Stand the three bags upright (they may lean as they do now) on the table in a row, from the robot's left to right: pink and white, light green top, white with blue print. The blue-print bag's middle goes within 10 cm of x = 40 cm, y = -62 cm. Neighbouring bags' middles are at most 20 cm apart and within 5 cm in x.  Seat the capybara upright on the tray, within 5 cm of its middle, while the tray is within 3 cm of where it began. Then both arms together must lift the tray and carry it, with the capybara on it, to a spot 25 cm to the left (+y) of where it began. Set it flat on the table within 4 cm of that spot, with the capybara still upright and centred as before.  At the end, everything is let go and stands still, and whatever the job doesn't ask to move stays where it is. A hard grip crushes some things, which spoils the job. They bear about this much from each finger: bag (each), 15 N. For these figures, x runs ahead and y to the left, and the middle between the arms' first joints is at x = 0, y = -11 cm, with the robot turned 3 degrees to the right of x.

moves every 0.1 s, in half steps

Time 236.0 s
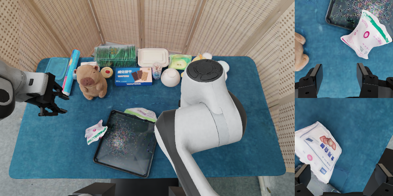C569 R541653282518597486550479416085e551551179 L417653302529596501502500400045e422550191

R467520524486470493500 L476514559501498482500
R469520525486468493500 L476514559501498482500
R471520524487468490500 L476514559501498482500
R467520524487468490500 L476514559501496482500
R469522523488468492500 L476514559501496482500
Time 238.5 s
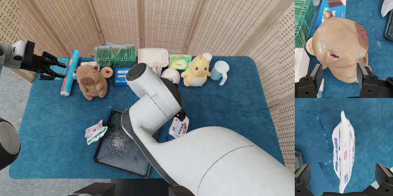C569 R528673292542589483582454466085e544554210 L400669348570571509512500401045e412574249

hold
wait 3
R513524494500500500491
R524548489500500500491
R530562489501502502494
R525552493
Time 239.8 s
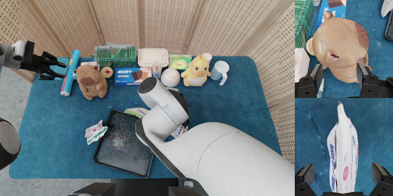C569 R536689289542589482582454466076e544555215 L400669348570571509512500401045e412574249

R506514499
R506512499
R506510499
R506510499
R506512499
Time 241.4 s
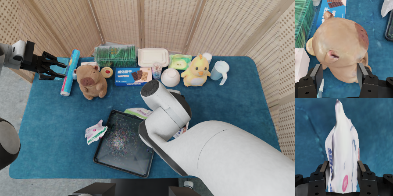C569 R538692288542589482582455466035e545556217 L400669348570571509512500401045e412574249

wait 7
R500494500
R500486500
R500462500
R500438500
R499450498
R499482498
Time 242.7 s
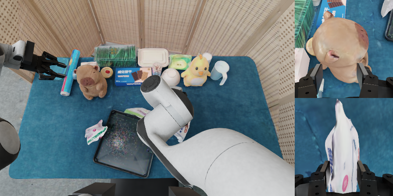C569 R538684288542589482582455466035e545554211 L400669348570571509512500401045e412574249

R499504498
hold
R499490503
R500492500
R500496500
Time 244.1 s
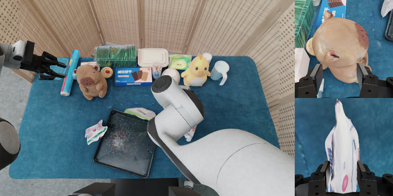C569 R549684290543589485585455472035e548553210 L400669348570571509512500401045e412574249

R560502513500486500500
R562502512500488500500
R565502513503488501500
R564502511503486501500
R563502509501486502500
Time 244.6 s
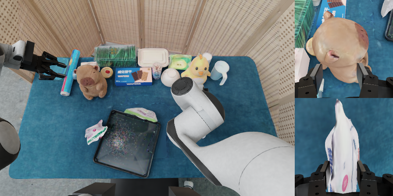C569 R565684293545589491587454483035e551552208 L400669348570571509512500401045e412574249

R562502512500486500500
R564502515502488499500
R562504512503488501500
R562506512501488502500
R565506513501488502500
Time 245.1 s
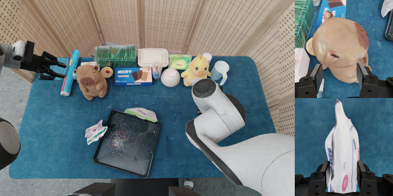C569 R582684296545589496589455493035e555553208 L400669348570571509512500401045e412574249

R563506514500488500500
R561506514500486500500
R561506514500488500500
R562506516503488501500
R562508516503488501500
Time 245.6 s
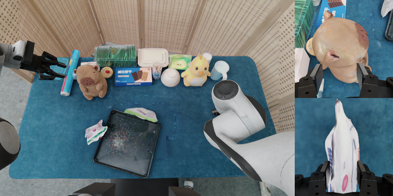C569 R599685300546589501589454503035e558553211 L400669348570571509512500401045e412574249

R554508513503488501500
R536506508500492500500
R526512508
R521516508
R523518507
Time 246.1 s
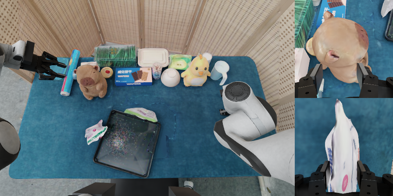C569 R608688301546589503589454507035e561555215 L400669348570571509512500401045e412574249

R520514506
R513508505
R506506504
R506508504
R508512503
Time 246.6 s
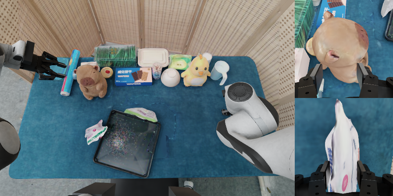C569 R610690302546589503589454507035e562556217 L400669348570571509512500401045e412574249

R511514504
R508512503
R506508504
R503504503
R501504502
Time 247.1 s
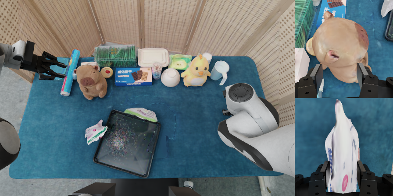C569 R612692302546589503589454507035e563557219 L400669348570571509512500401045e412574249

hold
hold
R498502501501498502540
R498502501501498502540
R500500500501500502540
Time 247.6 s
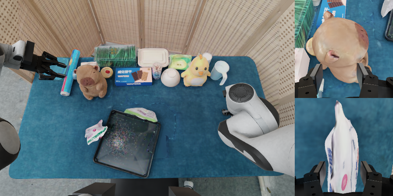C569 R612692302545589504589455507052e563557219 L400669348570571509512500401045e412574249

R499500498500500500538
R492488497500500500529
R486478498500500500520
R474450496500500500511
R465434496
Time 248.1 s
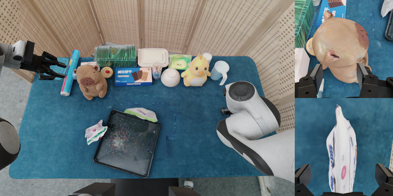C569 R609685302546589505589454507085e561555213 L400669348570571509512500401045e412574249

R457420493
R457418491
R473454494
R492490497
R504514498
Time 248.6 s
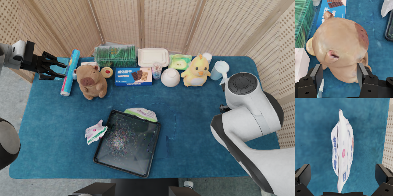C569 R602672301545589504589455507085e557551202 L400669348570571509512500401045e412574249

R503506501
R501494502
hold
hold
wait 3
R470500511500490500500e496500500
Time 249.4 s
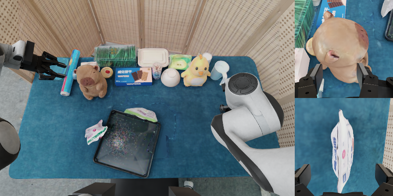C569 R601672302545589505589454509085e557551202 L400669348570571509512500401045e412574249

R385500538499466503500e485498496
R275500556499436503500e470498491
R189498539499414503500e461496480
R156496493501402502500e462496469
R166496443501402502500e469496464
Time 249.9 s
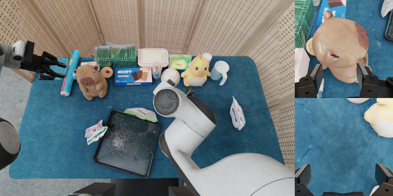C569 R530672308529590533560456567085e549551199 L400669348570571509512500401045e412574249

R211498405500410500500e475498463
R285500401499430498500e483498471
R382500432500458500500e492500482
R464500479500486500500e499500494
R504500505
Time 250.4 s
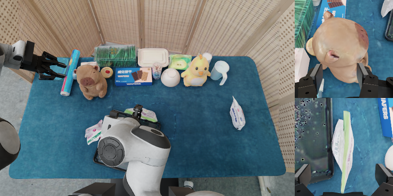C569 R490672291513590543525455586085e545550193 L400669348570571509512500401045e412574249

R507500506
hold
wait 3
R503520512500500500491
R507542521500500500491
R510560528500502500494
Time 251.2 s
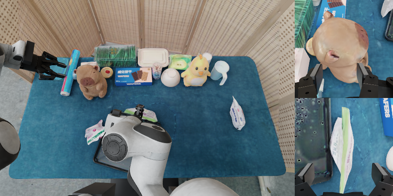C569 R492678293513590542525456586076e544551199 L400669348570571509512500401045e412574249

R509556529
R505546526
R506540524
R505530517
R504522514
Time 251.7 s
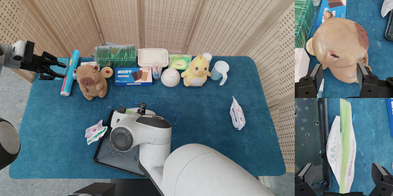C569 R494689299514590542525456586076e540554212 L400669348570571509512500401045e412574249

R502520510
R503522512
R503518512
R502512510
R502512505
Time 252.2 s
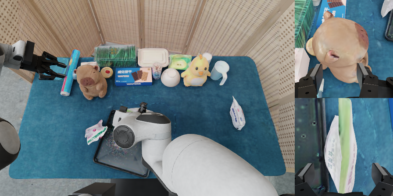C569 R495693301514589543525455586076e539556217 L400669348570571509512500401045e412574249

R502514505
R501514508
R501508506
R500502504
hold
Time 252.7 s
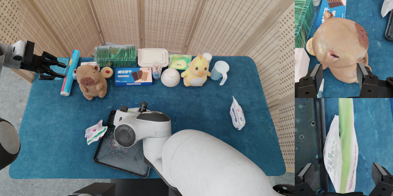C569 R495696302514589543525455586076e539557219 L400669348570571509512500401045e412574249

hold
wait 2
R500500500500502500460
R500500500500502500460
R500500500500500500460
R500500500500500500464
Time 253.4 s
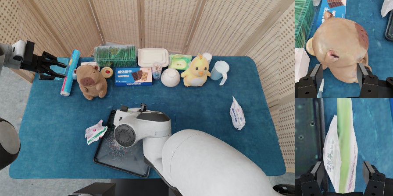C569 R495696302514589543526455586048e539557219 L400669348570571509512500401045e412574249

R500500500500500500474
R500500500500500500484
R501502497500500500493
hold
hold
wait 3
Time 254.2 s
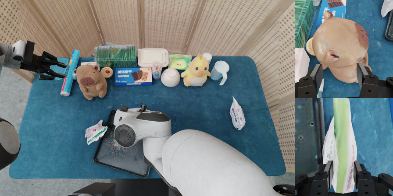C569 R495695302514589543526455586027e539557218 L400669348570571509512500401045e412574249

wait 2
R501494502
R503488503
R505462507
R503438512
R500450509
R499484503
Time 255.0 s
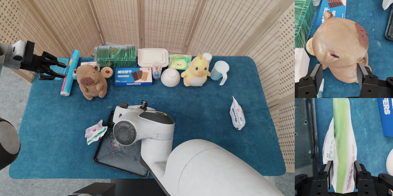C569 R496688303514589543526455586027e541554212 L400669348570571509512500401045e412574249

R498506501
R496494511
R496488511
R499492507
R500496504
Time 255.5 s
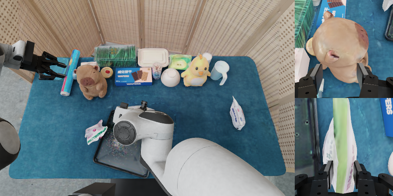C569 R496688303514590542526455586027e541555213 L400669348570571509512500401045e412574249

R499496503
R499496503
hold
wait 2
R537500514498516501500e505500502
R639504543498554501500e520500506
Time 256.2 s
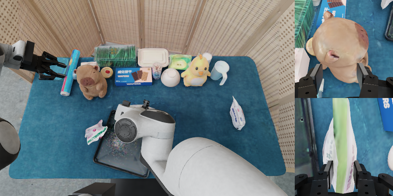C569 R503688305518590540536456582027e542555213 L400669348570571509512500401045e412574249

R761506559498596501500e540498511
R833506536499620503500e552498510
R826504485499622503500e552498503
R757502447500604500500e540498496
R649502451500564500500e522498495
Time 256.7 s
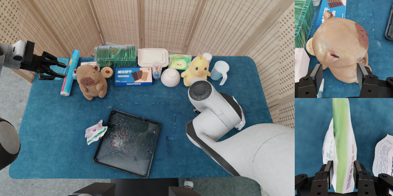C569 R580689305543590506589457513027e554554214 L400669348570571509512500401045e412574249

R544502481500522500500e504500498
R493500499
R489500500
R504500500
R504500500
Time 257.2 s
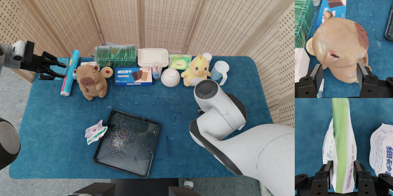C569 R582689303543590503590457508027e555554215 L400669348570571509512500401045e412574249

hold
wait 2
R502510499
R500518500
R500522500
R500514500
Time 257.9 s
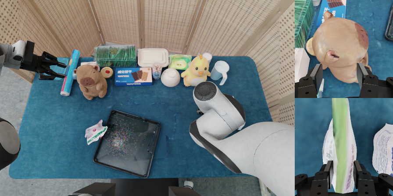C569 R582692303543590503590457508027e554555217 L400669348570571509512500401045e412574249

R501510502
R501512502
R501516502
R501512502
R501506502
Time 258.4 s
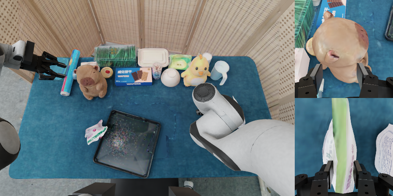C569 R582695303543590503590457508027e554556219 L400669348570571509512500401045e412574249

hold
hold
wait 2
R500502500502500499540
R500500500502500499540
R499500498500500500540
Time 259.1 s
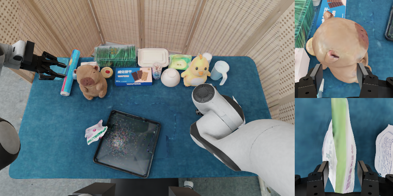C569 R582695303543590504590456508044e554556219 L400669348570571509512500401045e412574249

R497498499500500500540
R493486499500500500536
R488476499500500500527
R476450495500500500518
R466434493500500500509
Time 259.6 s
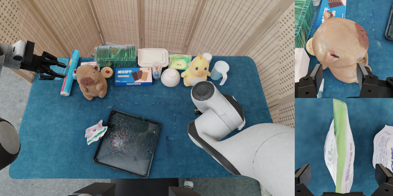C569 R578688304543590505590456508085e554554214 L400669348570571509512500401045e412574249

R458418490
R458416490
R477452493
R494488496
R506510499
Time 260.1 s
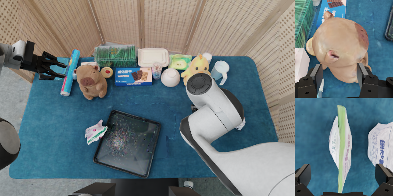C569 R572675302543590504590457508085e554551202 L400669348570571509512500401045e412574249

R501504502
R501496502
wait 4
R496498502e499500498
R487498506505502502500e497500499
R473494512511504504500e496500495
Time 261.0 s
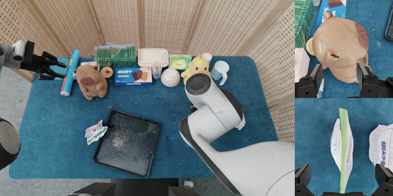C569 R570675303543590506590457506085e553551202 L400669348570571509512500401045e412574249

R458494519514504507500e493498494
R444492523518506507500e490498493
R433490526522508510500e488498492
R424486525525508513500e485498487
R415482525527508516500e483498486
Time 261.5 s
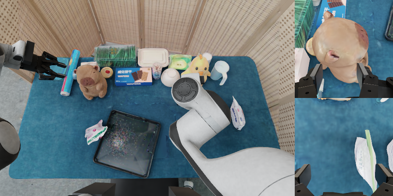C569 R553672310535591522594466492085e550551200 L400669348570571509512500401045e412574249

R405482522528510518500e478498486
R395482520529512520500e476500486
R386482515528512525500e472500486
R383484508527510527500e471500484
R382486500526510528500e469502483
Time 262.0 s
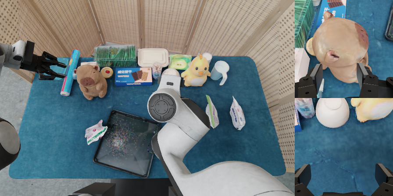C569 R523666314518588543597492476085e544551196 L400669348570571509512500401045e412574249

R378490491522512530500e465504485
R378494482519512533500e463504486
R379500475515510535500e463506486
R382506467511510535500e462508488
R385512459506510534500e460508489
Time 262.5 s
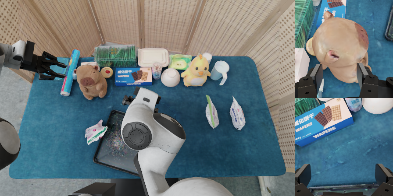C569 R490666308496584555591525467085e534552193 L400669348570571509512500401045e412574249

R389516451505510535500e458510490
R399524444500510535500e459510492
R407528438496508535500e461512496
R413530438492508532500e464512498
R421532436491508530500e464512498
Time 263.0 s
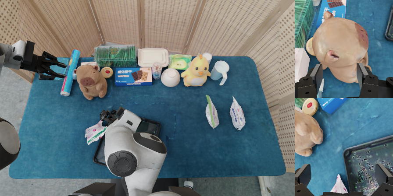C569 R464673291475581553576550459085e525555191 L400669348570571509512500401045e412574249

R430532437488508527500e466512502
R440530439487508525500e471512504
R449526444486508524500e476510506
R456522450487506521500e475510502
R464522453488506516500e479510503
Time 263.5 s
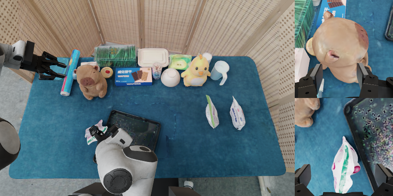C569 R450681275462581545561559447085e518558191 L400669348570571509512500401045e412574249

R473516464490504513500e486508504
R481510476493502510500e491504504
R489504485496502506500e495502502
R496498500e499502503
R497496503
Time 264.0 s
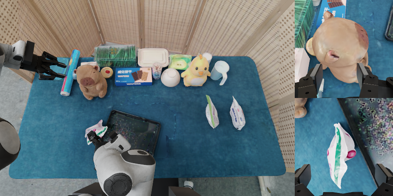C569 R447683270459581542557559443085e516559192 L400669348570571509512500401045e412574249

R496496502
R496496502
R496496502
hold
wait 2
R488520512
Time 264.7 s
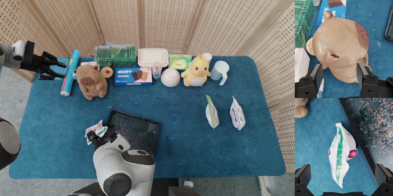C569 R446683270458580542557560443085e515559192 L400669348570571509512500401045e412574249

R477542523
R473556532
R473548523
R480530513
R486522513
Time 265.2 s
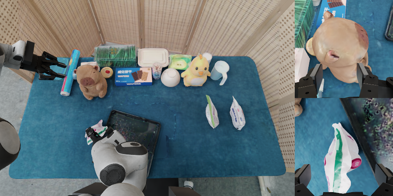C569 R441694276458580543557560443085e502568197 L400669348570571509512500401045e412574249

R490522513
R490524511e484518523
R491520509e489514520
R492514508
R494512507
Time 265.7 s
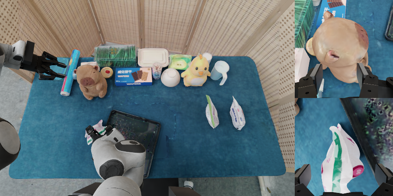C569 R439698278458580542557560443085e499571200 L400669348570571509512500401045e412574249

R495510504
R495510504
R493510505498500501500
R493512505
R498508505
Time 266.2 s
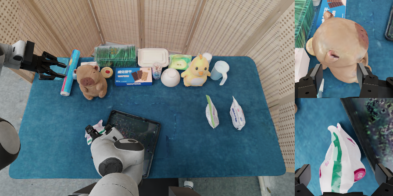C569 R437700279458580542557559443085e497573202 L400669348570571509512500401045e412574249

hold
hold
hold
R499502498500500500468
R500502500500500500468
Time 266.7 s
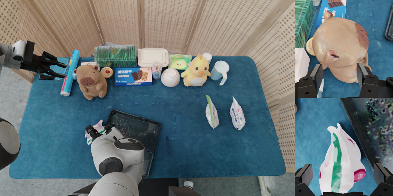C569 R437701279458580542557559443076e497573202 L400669348570571509512500401045e412574249

R500500500500500500472
R500500500500500500481
R500500500500500500491
hold
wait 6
R500494500
